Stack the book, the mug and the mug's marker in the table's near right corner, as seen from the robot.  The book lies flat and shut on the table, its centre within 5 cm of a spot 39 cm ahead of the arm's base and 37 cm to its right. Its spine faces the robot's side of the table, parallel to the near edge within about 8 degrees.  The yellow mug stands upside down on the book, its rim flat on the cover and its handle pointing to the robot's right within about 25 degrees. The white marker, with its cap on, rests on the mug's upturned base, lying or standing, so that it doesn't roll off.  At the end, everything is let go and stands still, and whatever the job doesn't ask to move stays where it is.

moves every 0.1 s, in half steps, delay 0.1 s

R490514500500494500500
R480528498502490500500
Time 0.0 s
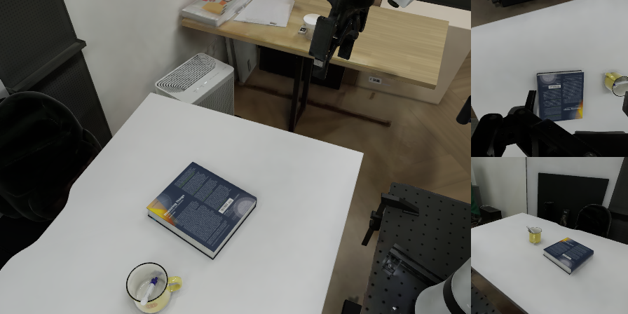C549 R549603389494599487440486421089e637539313

R456558497502478500500
R437582498504468503500
R417608498504458503500
R403626497504452503500
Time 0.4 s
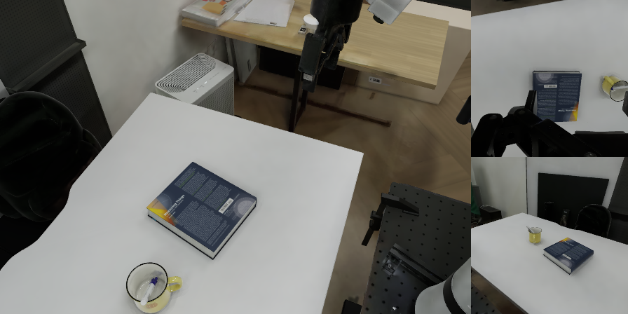C549 R543611389495599487449487415089e634539316

R395636495504448503500
R391638494504446503500
R391638496504444503500
R390636498504444503500
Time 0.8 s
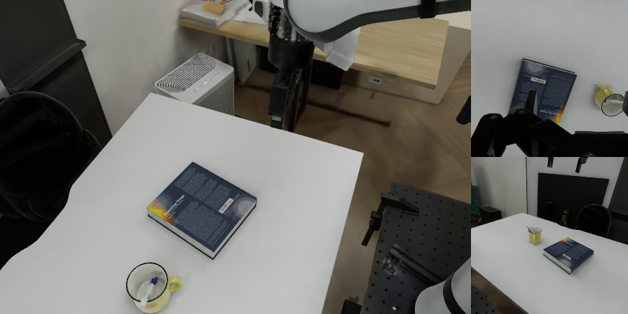C549 R529631387498599490473489404089e622538322

R390636498504446503500
R390636500504446503500
R387634502504446503500
R383632503504444503500
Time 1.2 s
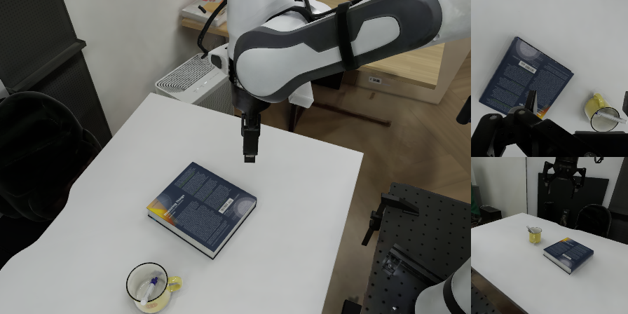C549 R514653386500600492501492400089e604539328

R381632505503444505500
R378634506503446505500
R376636506504446503500
R376638506504446503500
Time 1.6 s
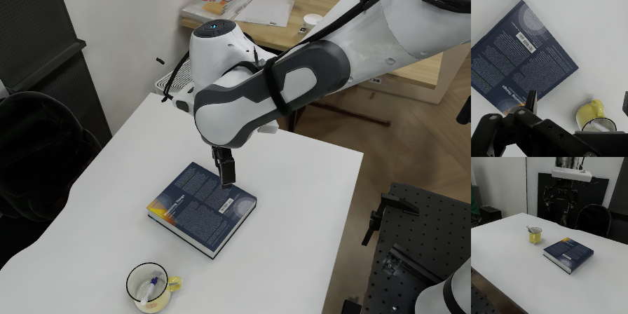C549 R499673385501600494528494404089e585546333

R374638505504446503500
R374640505501446504500
R374640507501446504500
R376638510503446505500
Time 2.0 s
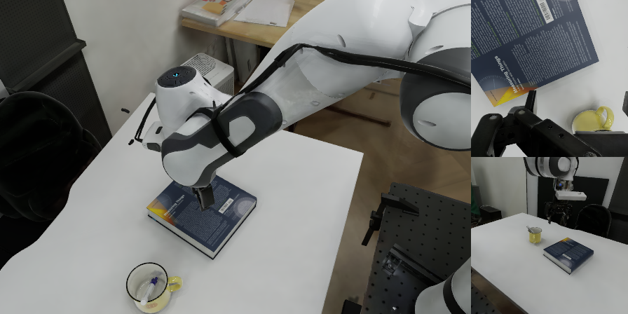C549 R484693383502600497554496416089e567559338

R383628513503450505500
R391618515503454505500
R407596518503460505500
R417580518503466505500
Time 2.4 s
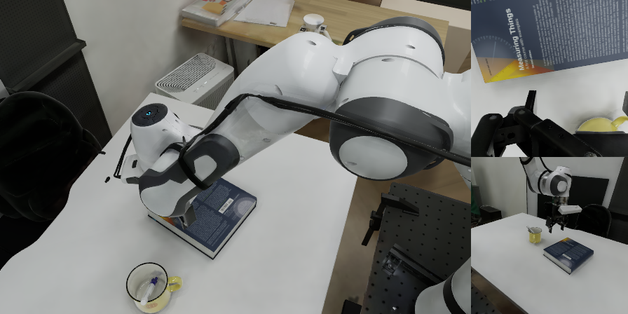C549 R470713382502600499573498431089e553575342

R435556520503474505500
R448540516503480505500
R462520515502488502500
R473508513502492502500
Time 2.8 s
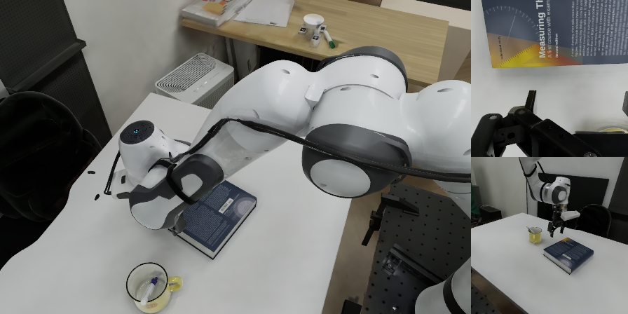C549 R463722383501600500580499440089e548586344

R481500513
R488496510
R492496509
R495496507
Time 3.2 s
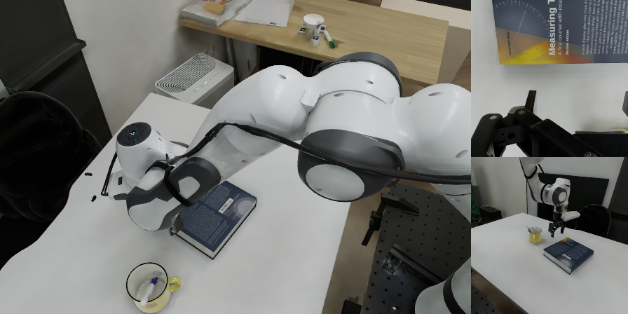C549 R461723384500600501581500442089e547588344

R497498505
hold
hold
hold
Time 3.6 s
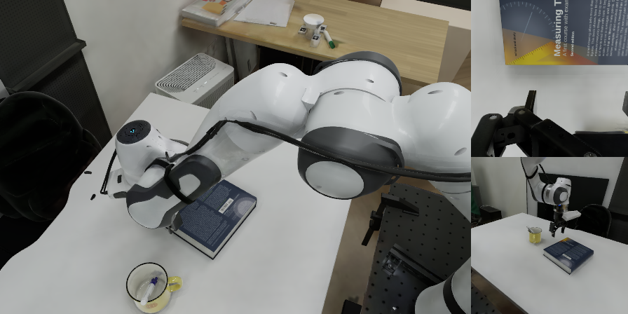C549 R460722385500600501582501443089e547588345

hold
hold
hold
R500516500
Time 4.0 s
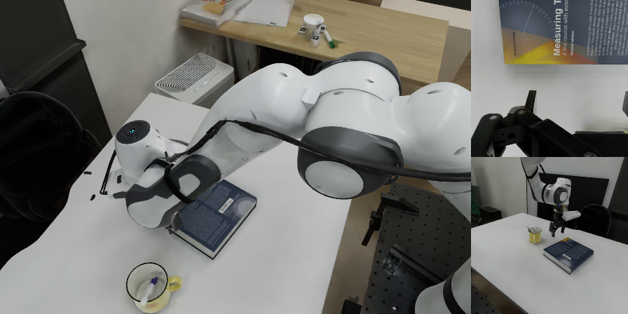C549 R460723384500600500582500443089e547589345

R498532500
R498548500
R496558501
R493562503
R489562504
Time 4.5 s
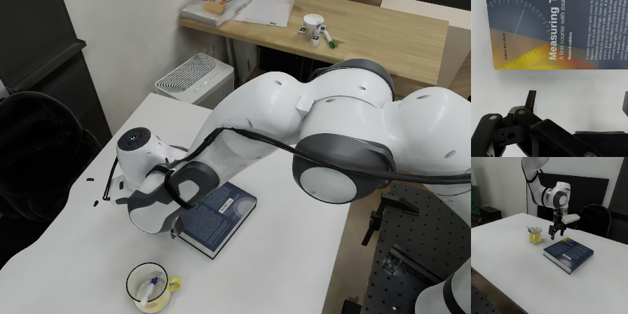C549 R461729384502600499582498443089e546592346

R487552505
R487544505
R487526505
R489512506
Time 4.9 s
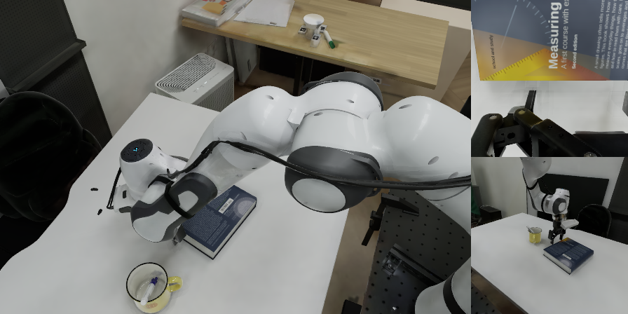C549 R461736383502600499582498443089e544598346

R489504506
R489500506
R491500504
R493502505
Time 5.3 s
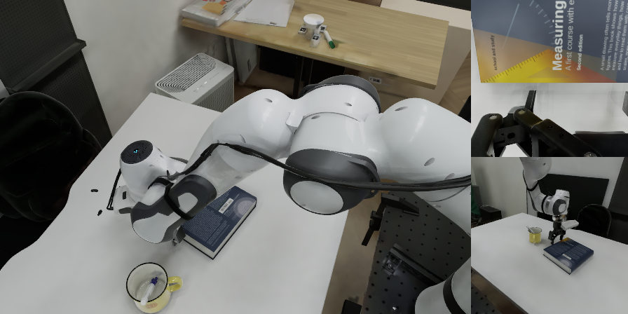C549 R460737384502600500582498443089e544599347

R495502503
hold
hold
hold
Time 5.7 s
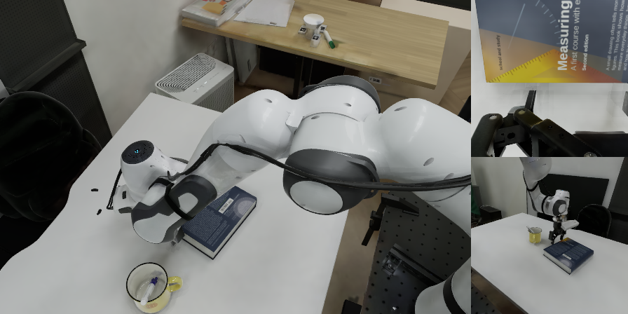C549 R460738384500600500582500443089e544600347

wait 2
R510498510
R518498522
R528498542502506498500
R535498558503510496500
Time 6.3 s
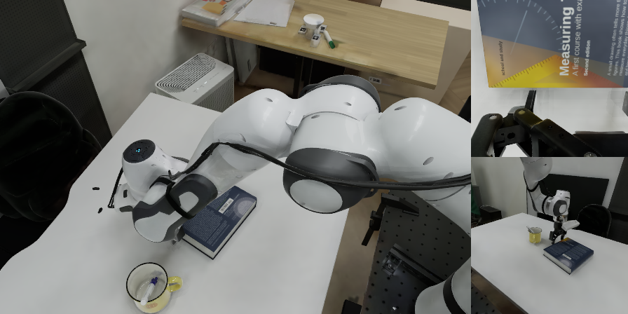C549 R460738386500600501582500442089e544600348

R540498573505516495500
R548498587508522491500
R553498594510524490500
R560498606511528488500
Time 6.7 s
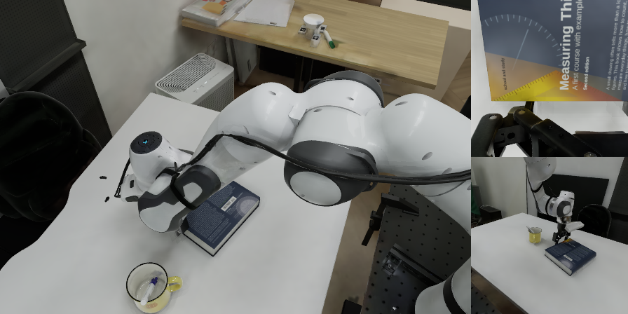C549 R463738393500600502578501437089e545600350

R566498609511530488500
R565496605509528487500
R569496604507528485500
R573496602507530485500
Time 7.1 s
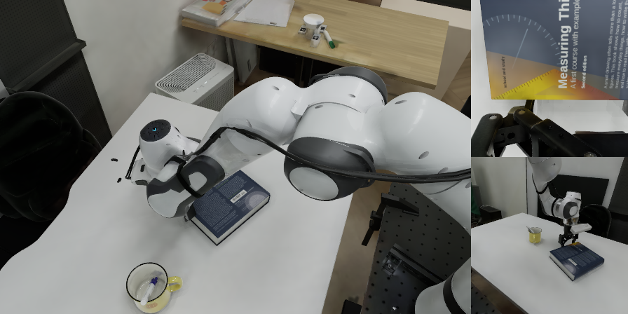C549 R469737405503600505568502427089e547600353

R571498596505528487500
R573498594504530489500
R577498593502532490500
R576496587500530492500
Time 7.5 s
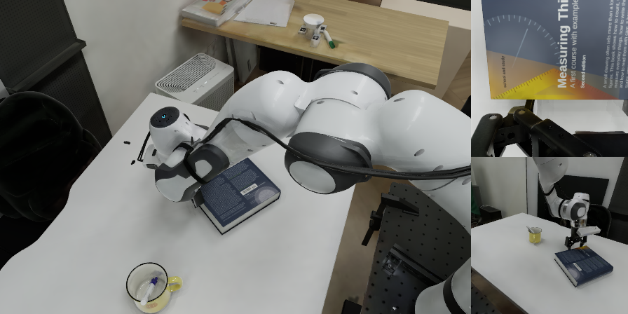C549 R476737417507600507558502419089e548601357

R581496586499532494500
R583494584497534493500
R580496577497532493500
R585496574497534493500
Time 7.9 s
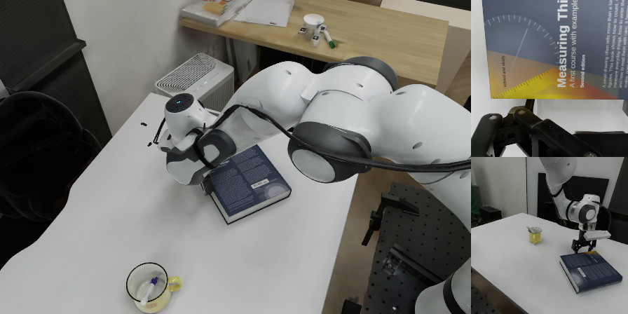C549 R485737429508599506545502411089e551602361

R589496573497536493500
R587496566497536493500
R593496564497536493500
R598496560497538493500
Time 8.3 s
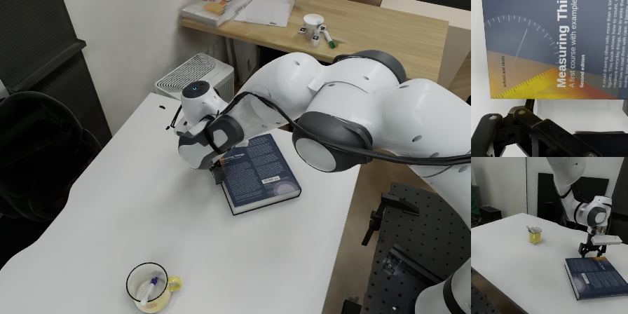C549 R494736438509599505531502405089e554602366

R595496554497536493500
R602494549497538493500
R607494546496540491500
R604492539496540491500
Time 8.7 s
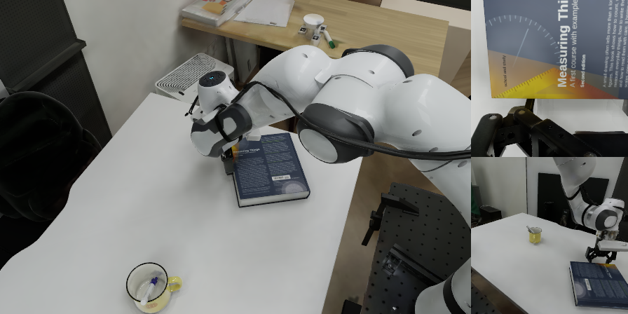C549 R505736447510599504514502401089e557602369

R609492534496540491500
R615492529494542489500
R610490522494540489500
R615488517494540491500
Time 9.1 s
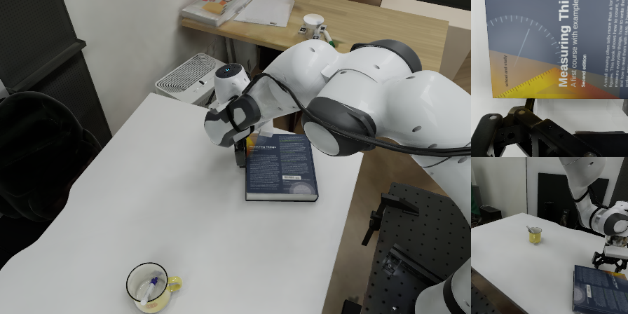C549 R517737454513599502496502400089e560601372

R612488510493538493500
R607488505493536493500
R587486495493528493500
R578484489493526495500
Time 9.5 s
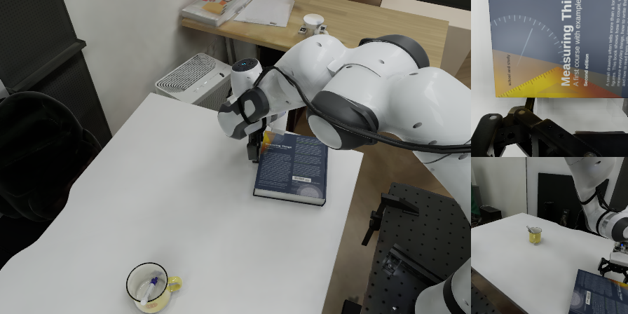C549 R529737459515599500480503402089e562601375

R568484485493522496500
R565484482493522496500
R563484482493520496500
R559486481493518496500
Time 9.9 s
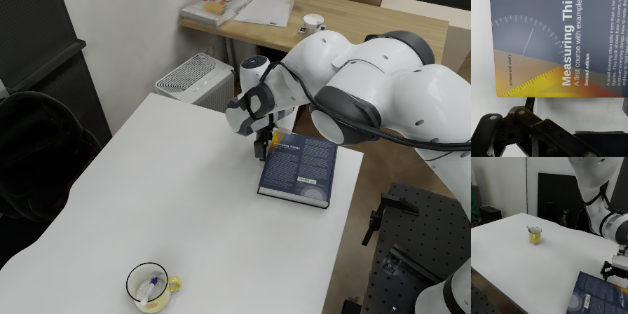C549 R534737460516599498472503404089e564600376

R551486480495516497500
R549486479495514497500
R547486479495514497500
R549486479495516497500
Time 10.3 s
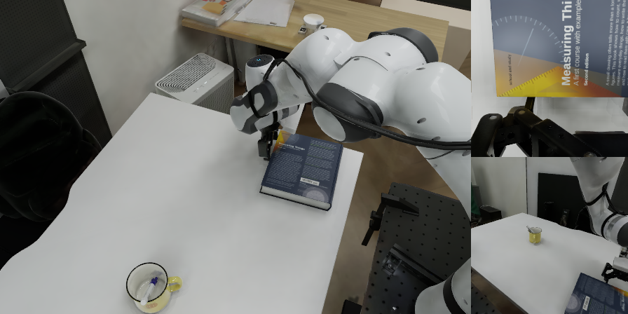C549 R538737460516599497468503405089e564599376

R547488481494514499500
R541488480494512499500
R535488480494510499500
R531488480494508499500
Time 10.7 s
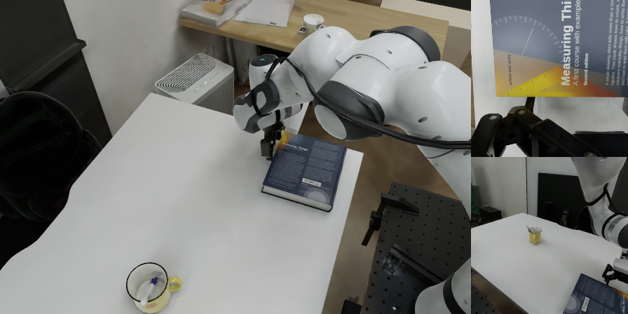C549 R540737460516599497465502406089e565598377

R528488481494508499500
R528488481494508499500
R526488481495506497500
R520488482495504497500
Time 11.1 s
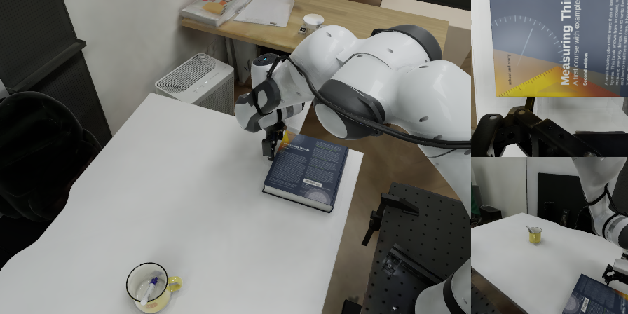C549 R542736460516599496463502407089e565597377

R516490483
R511492484
R509492485
R504494489
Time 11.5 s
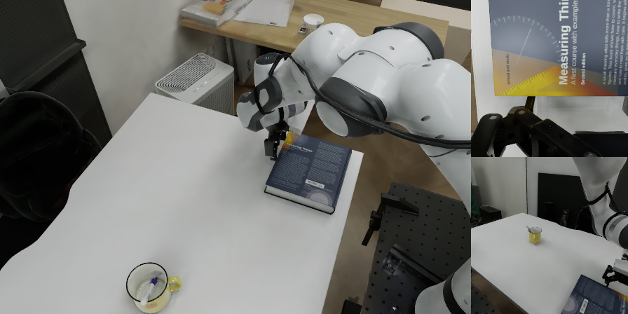C549 R544736459516599495462501408089e565596376

R499496494
R498498498
hold
hold
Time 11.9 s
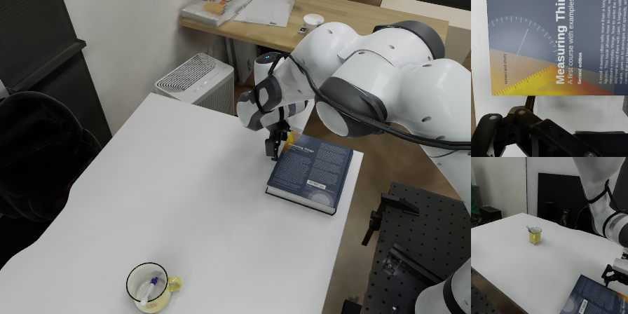C549 R544735458517598494461501408089e565595376

hold
hold
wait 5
R482500507500500502460
R467498514500500502460
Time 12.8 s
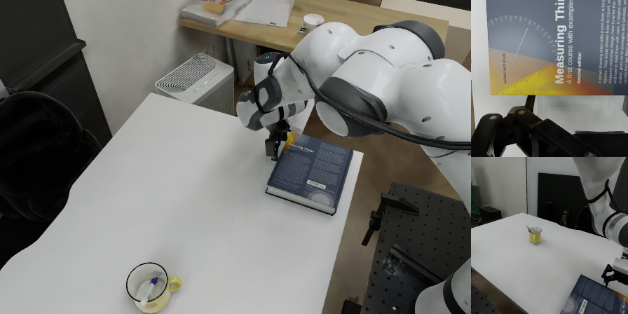C549 R544735457517598493462500408087e565595376

R462462519502500500460
R460428527504500501470
R454386524505498503481
R452354515505494505491
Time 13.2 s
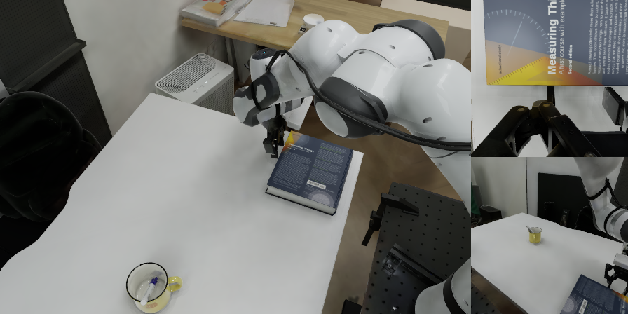C549 R541730457517598491462498407050e565593374

R438364482500480510500
R431386447497468516500
R417426406491454523500
R404456377489442526500
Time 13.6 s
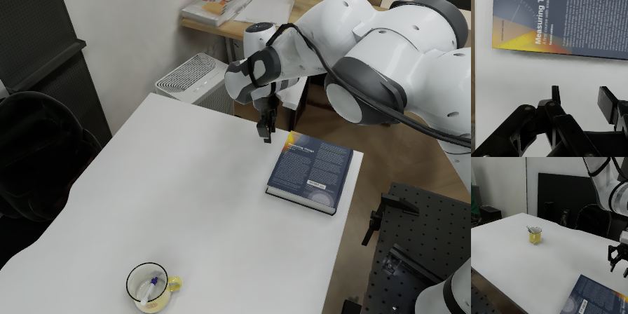C549 R533712453513599489473493404045e567582370

R397472363488436530500
R393476362489434533500
R392476368489436536500
R389474372488438538500
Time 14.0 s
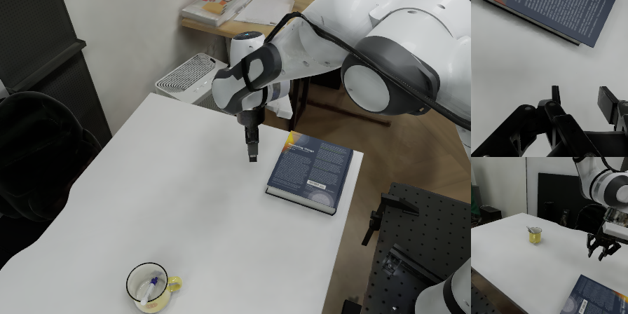C549 R519709429506598480507480402045e569573364

R388472378488438540500
R387472381488438540500
R387472381488438540500
R385472383488440540500
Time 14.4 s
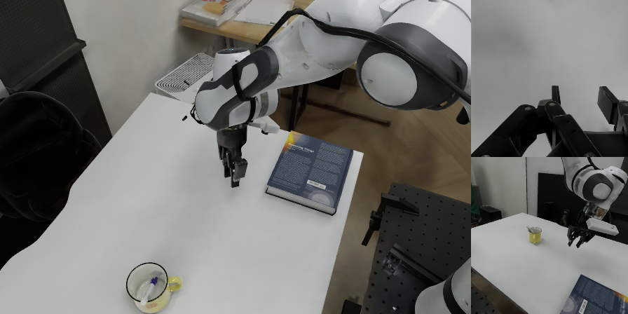C549 R504707405498595469544473414045e570569361

R385474381486440540500
R383472381484440540500
R383472381482440537500
R378476384482440537500
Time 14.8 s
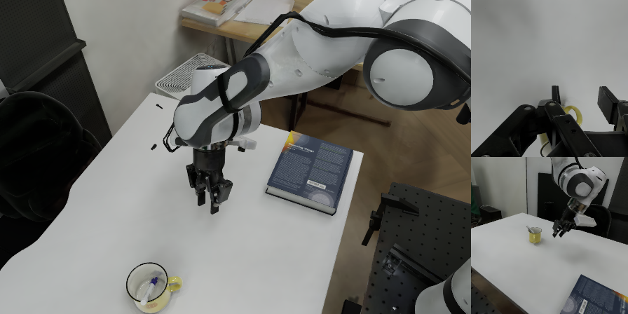C549 R491704382495591458575475438045e569568359

R372480387482442539500
R367484390480442539500
R371488399481446535500
R373490409483450533500
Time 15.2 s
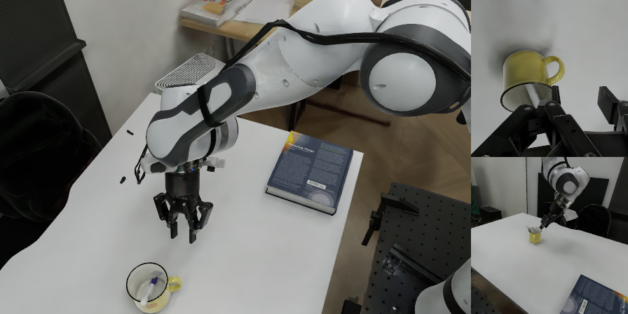C549 R478701359498585447594484470045e565571358

R385494432486460528500
R398496449491466525500
R415500475494476519500
R428500494497484516500
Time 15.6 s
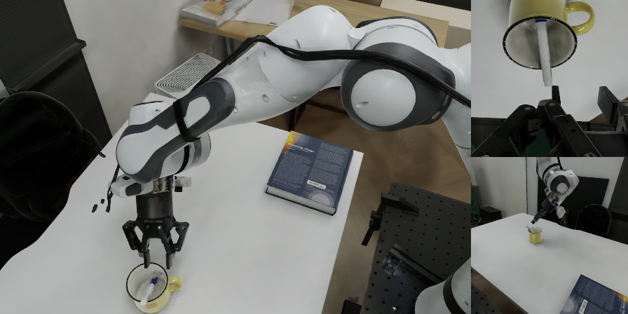C549 R467699343502579439600494495045e560577358

R442502513500492512500
R453502523502498509500
R458500528503502507500
R462500529505504507500
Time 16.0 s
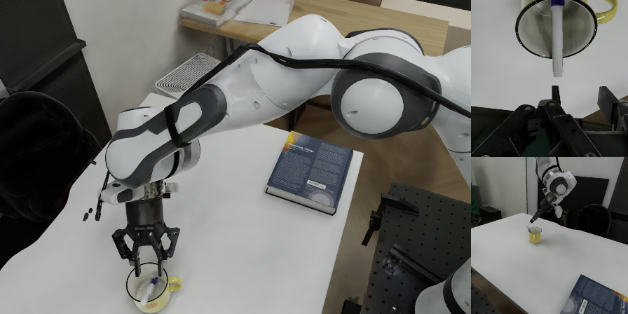C549 R463700340503577437600497502045e558581358

R462498529505506505500
R464498527505506505500
R467498524503506505500
R474500517504506503500
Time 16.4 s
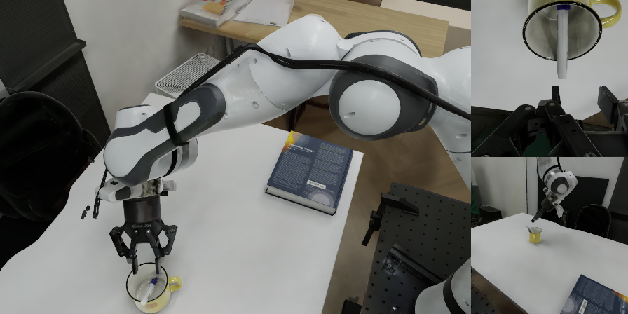C549 R461699342502578438600499502045e557582358

R484502511
R491502504
hold
hold
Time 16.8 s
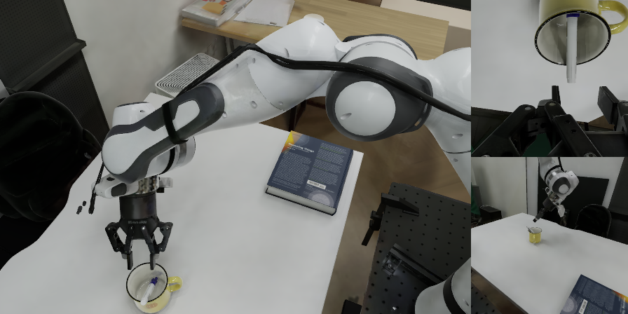C549 R458700344500579438600500500045e557584359

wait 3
R504500501
R504500501
R504500501
R504500501
R504500501
R506510491
R506522483
R506540469
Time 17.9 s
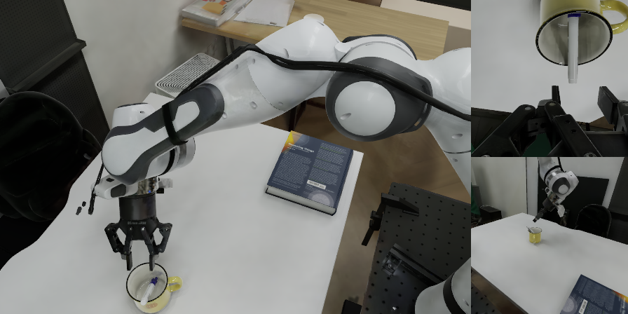C549 R458700343500579438600500500045e557584359

R505552456
R502558449
R500558451
R496550458
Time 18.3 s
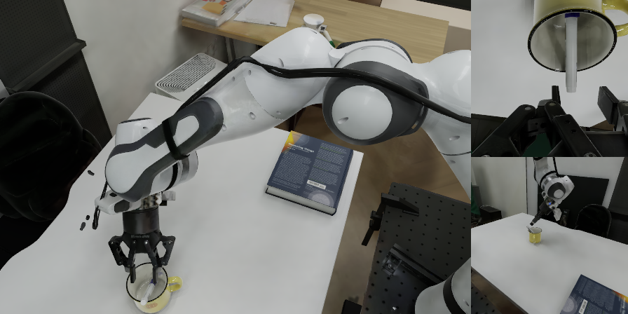C549 R460707338500579439600499500045e555586359

R495540466
R495530475
R494524480
R495516487
